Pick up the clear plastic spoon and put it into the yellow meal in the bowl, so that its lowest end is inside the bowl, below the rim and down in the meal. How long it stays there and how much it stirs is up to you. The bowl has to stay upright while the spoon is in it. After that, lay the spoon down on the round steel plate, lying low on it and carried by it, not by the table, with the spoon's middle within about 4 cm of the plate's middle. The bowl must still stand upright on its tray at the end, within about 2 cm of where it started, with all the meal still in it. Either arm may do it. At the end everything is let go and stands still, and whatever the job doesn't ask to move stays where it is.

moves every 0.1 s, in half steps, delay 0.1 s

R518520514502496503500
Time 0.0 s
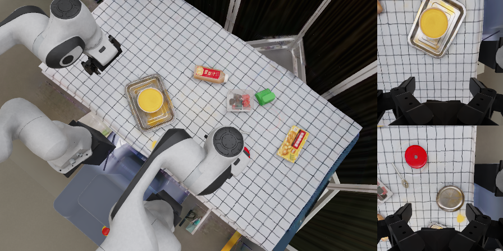C579 R523728269499600501434500425085e446643179 L428726349499600501434500425085e350644260

R535540528502492506500
R546554535505490509500
R555568543504486515500
R558574551504484518500
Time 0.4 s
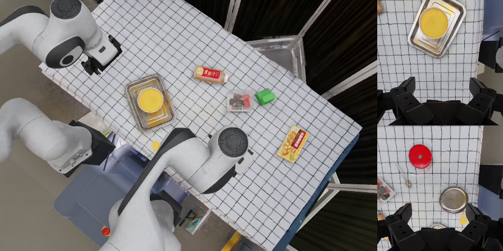C579 R527732271498600504436502423085e449641183 L428726349499600501434500425085e350644260

R562576558505482519500
R550560550502486516500
R551560551502484516500
R553562555505482516500
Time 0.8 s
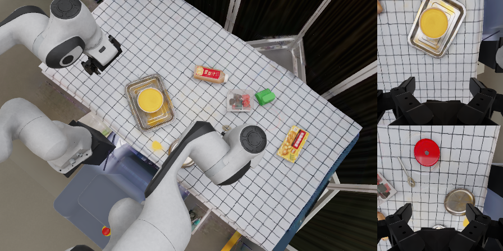C579 R534741276491599506442499419085e461637193 L428726349499600501434500425085e350644260

R559566558506480518500
R551558549504484515500
R556564548504484515500
R557568552505482516500
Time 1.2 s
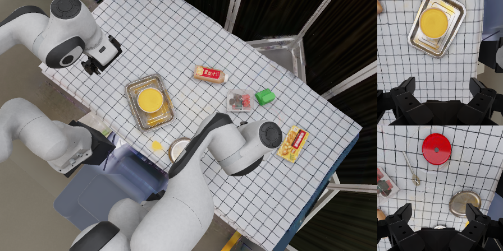C579 R541749282483598508449498414085e471636204 L428726349499600501434500425085e350644260

R562574556508480517500
R553564547506482513500
R554570546506482513500
R553574547505482516500
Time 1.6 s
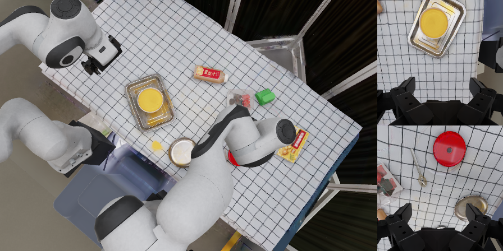C579 R547757288476596510456498410085e482637216 L428726349499600501434500425085e350644260

R557580549506480518500
R548568538504484515500
R545574534502484516500
R542578530504482518500
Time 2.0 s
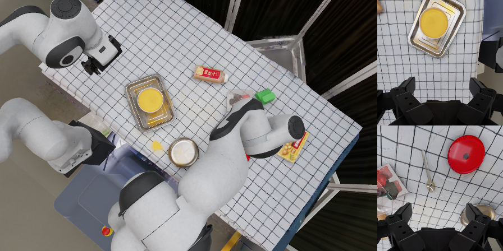C579 R554766294470595511463500407085e491642228 L428726349499600501434500425085e350644260

R540582532505482519500
R537572527504486518500
R529570523504488515500
R518564519503490513500
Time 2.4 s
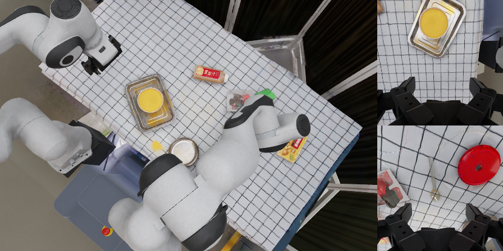C579 R559776297464593511470500405085e499648237 L428726349499600501434500425085e350644260

R511556517503492510500
R507548515503494510500
R506542513503494510500
R506534511502496509500
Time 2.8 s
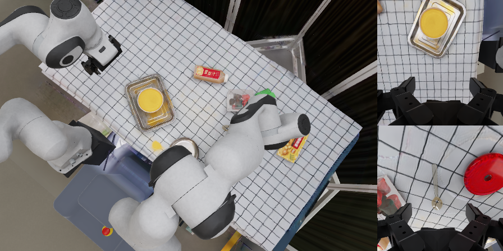C579 R561784298461592510473499404085e504653241 L428726349499600501434500425085e350644260

R506530511503496508500
R505528509503496508500
R505528509503496508500
R505528509503498508500
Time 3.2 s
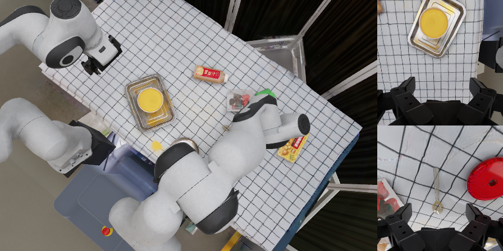C579 R561787299460591510475499403085e506655243 L428726349499600501434500425085e350644260

R503526508503498508500
R503520508502498506500
R502514506502498506500
R502510506502498506500
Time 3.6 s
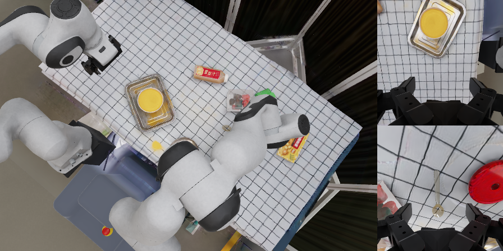C579 R562789299460591510475499403085e508657244 L428726349499600501434500425085e350644260

R501510507502500506500
R499510506502500506500
R500508503
R500506503
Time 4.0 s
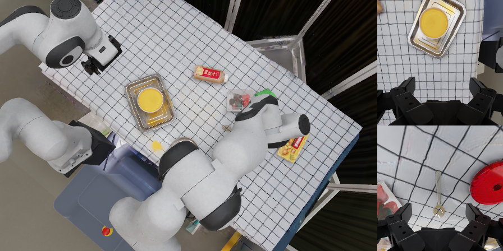C579 R562790300459590510475500403085e508657245 L428726349499600501434500425085e350644260

hold
hold
hold
hold
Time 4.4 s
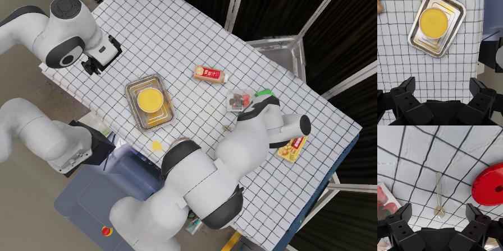C579 R562791300457590510476499403085e509658245 L428726349499600501434500425085e350644260

hold
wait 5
R498514497500498500460
R496526498500498500460
R496530498500498500460
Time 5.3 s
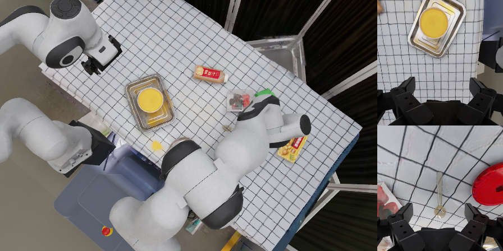C579 R562791300457590510476500403077e510659245 L428726349499600501434500425085e350644260

R497536500500498500460
R500536500500498497464
R504534502502498496474
R508530504502500496483
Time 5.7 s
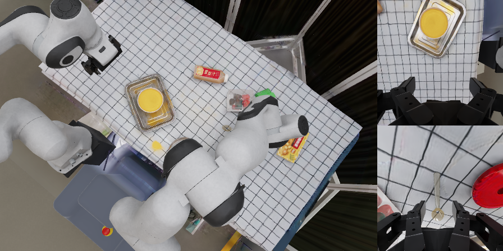C579 R560794299455589509477498403038e511660246 L428726349499600501434500425085e350644260

R511528504501500494493
R512526503
R514524504502500493500
R514522504502500493500
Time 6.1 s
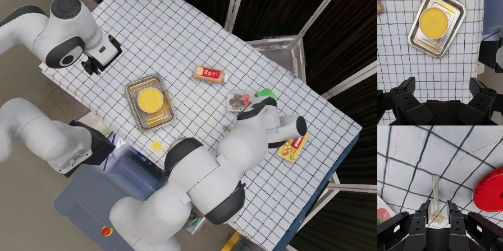C579 R560797299455589509477498403026e511661247 L428726349499600501434500425085e350644260

R512520506
R512518506
R512518506
R512516506
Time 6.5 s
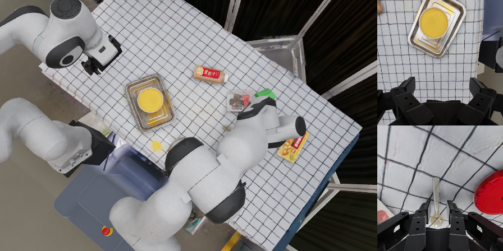C579 R560798299455589509477498403026e511662247 L428726349499600501434500425085e350644260

R514514504
R514514504
R514512504
R510512503
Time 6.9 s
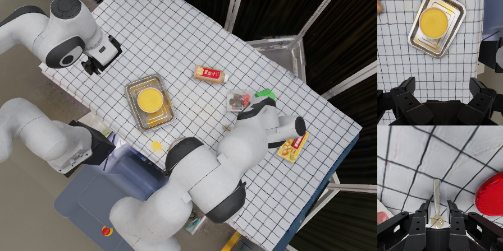C579 R560798299456589509477499403026e512662248 L428726349499600501434500425085e350644260

R507508502
R507508502
R507508502
R506508501
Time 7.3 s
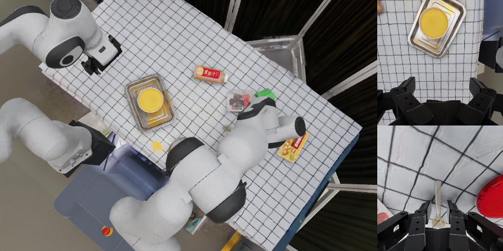C579 R561799300457590510477500403026e512662248 L428726349499600501434500425085e350644260

R504508499
R504508499
R504508499
R504508499
R504508499
R504508499
R504504499500500500473
R504502499500500500473
R503500500500500500477
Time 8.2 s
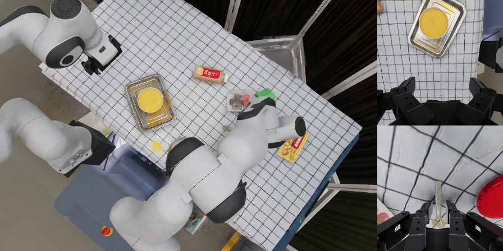C579 R561799300457590510477500403018e512662247 L428726349499600501434500425085e350644260

R499502498498500501487
R490476497498500501492
R487456500498500501492
R475426507502494499492
R463396511503488495492
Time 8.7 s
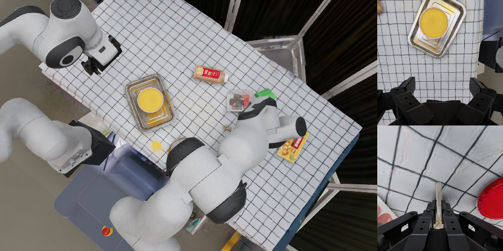C579 R562798300458590511477501403008e511661247 L428726349499600501434500425085e350644260

R435372521508476491492
R408360522510466487492
R411390504505470491492
R405412499506470488492
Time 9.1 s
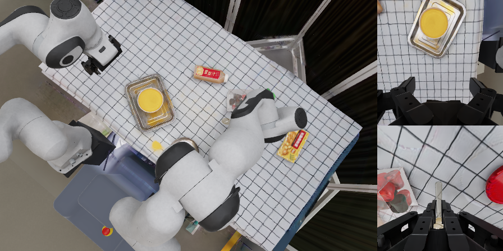C579 R559784308462592513486508401008e506655243 L428726349499600501434500425085e350644260

R407432495507468487492
R411446494507468487492
R403450500509466485492
R400452505509462483492
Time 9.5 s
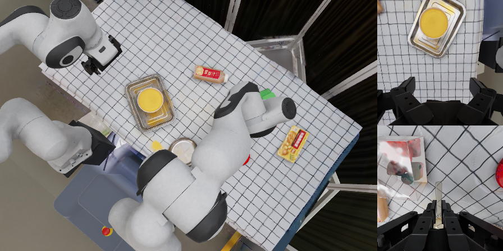C579 R549776313466593514501515401008e497648239 L428726349499600501434500425085e350644260

R409458501508466484492
R407462502509464483492
R406466503511462481492
R419472495508468484492
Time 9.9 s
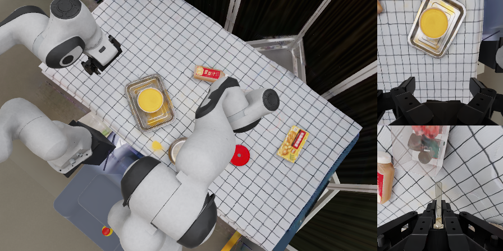C579 R538772319471595515519521404008e491645236 L428726349499600501434500425085e350644260

R413472497509466483492
R410472500511462481492
R424476494510468484492
R418476499509466483492
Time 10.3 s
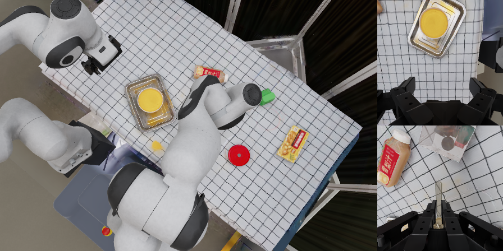C579 R527769324477596518536526410008e486643234 L428726349499600501434500425085e350644260

R414474501511464481492
R427478494509470485492
R419476498510466484492
R417476502512464480492
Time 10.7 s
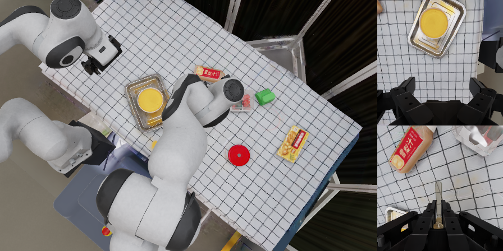C579 R518767330481596521552528419008e482641232 L428726349499600501434500425085e350644260

R429478495510470484492
R420478499510468484492
R417478502512464483492
R429480497510468484492
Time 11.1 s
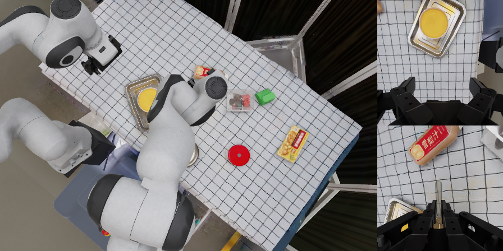C579 R508766335486596526566529431008e478640231 L428726349499600501434500425085e350644260

R422478501510468484492
R417478505512466483492
R426480500510470484492
R420480502510468484492
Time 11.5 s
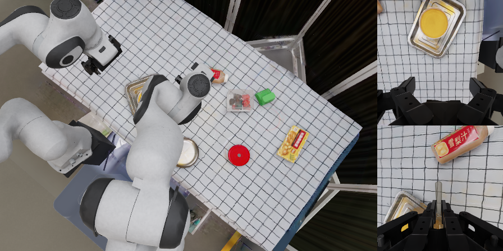C579 R498764340489594531578528444008e475640231 L428726349499600501434500425085e350644260

R418482506509466483492
R421482507509468483492
R418488509509468483492
R415494511509470483492
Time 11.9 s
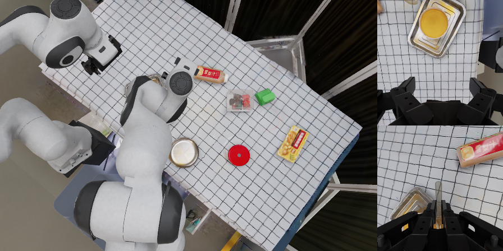C579 R487761346491593536588525459008e473640232 L428726349499600501434500425085e350644260

R419500513508470484492
R435506505504476486492
R450520501503482490492
R464530500501488492492
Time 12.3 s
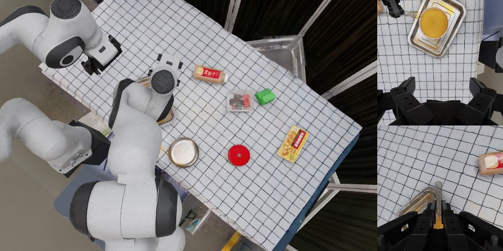C579 R475760350492591541594521472008e471640233 L428726349499600501434500425085e350644260

R470534498499490493492
R473534498499492496492
R475528497498494497492
R476522499
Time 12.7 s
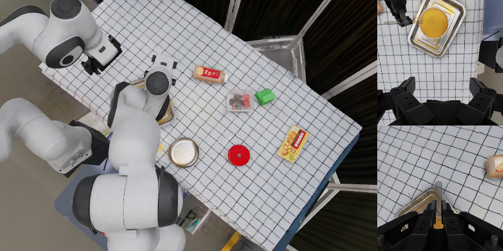C579 R472765352492591542595519477008e472642237 L428726349499600501434500425085e350644260

R479516499
R479514499500498497492
R479514499500498497492
R480514498
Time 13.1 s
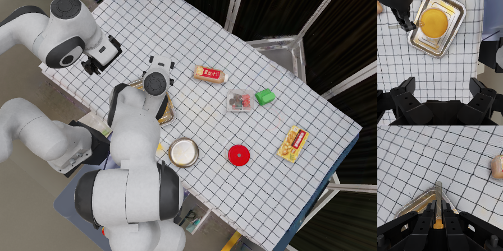C579 R469767353492590542596518479008e472643240 L428726349499600501434500425085e350644260

R483510495
R489506493
R494502492
R497500492
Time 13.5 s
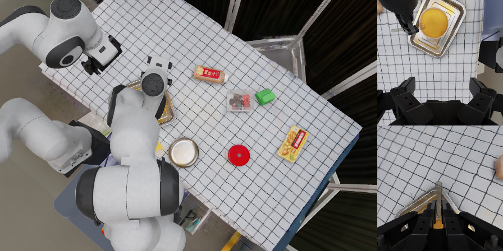C579 R468769353492590543596518479008e472644241 L428726349499600501434500425085e350644260

R497500492
R497500492
R495500491
R495500491
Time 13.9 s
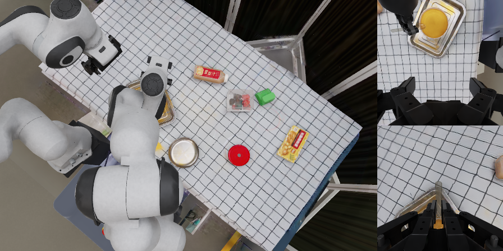C579 R468769354493590543596518479008e472644241 L428726349499600501434500425085e350644260

R497500492
R498500491
R501500492
R501500492
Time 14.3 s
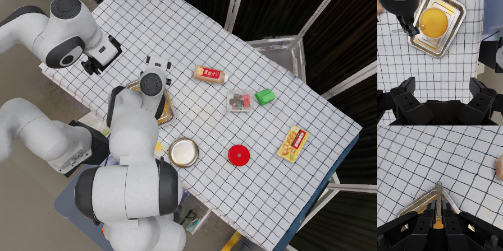C579 R467769354493590543596518479008e471644241 L428726349499600501434500425085e350644260

R501498492
R501498494
R501496494
R502496496
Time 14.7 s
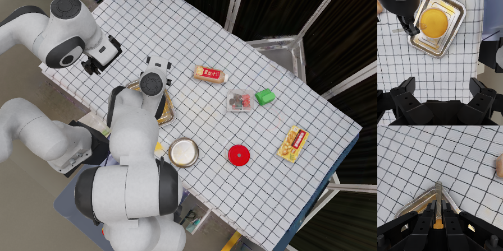C579 R467769353493591542596518479008e471644241 L428726349499600501434500425085e350644260

R502496496
R502496496
R502498496
hold
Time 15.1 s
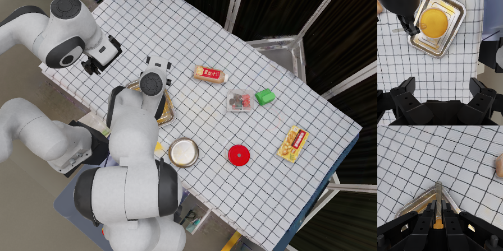C579 R467769353493591542596517479008e471643241 L428726349499600501434500425085e350644260

hold
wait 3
R498510494
R494520487
R494518487
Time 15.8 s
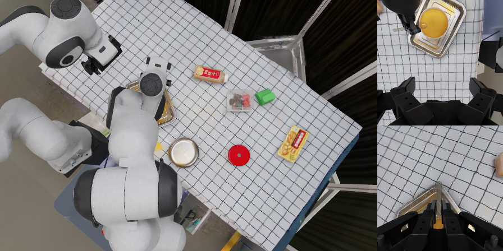C579 R467769352493591541596517479008e471643240 L428726349499600501434500425085e350644260

R492520486
R490518490
R489518493
R491518495
